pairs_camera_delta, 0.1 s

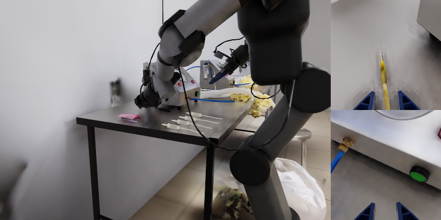R 246 -145 1291, -74 65 15, 1 -22 98, 20. L -108 -12 1207, -35 35 87, 91 -9 40, 21. Camera 265, 0 -98 -22

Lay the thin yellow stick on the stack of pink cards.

R: position x=+0 y=+0 z=+0 grip=+1 | L: position x=-1 y=+2 z=+4 rotation rx=+0.2 ry=+0.0 rz=-0.1 grip=-1
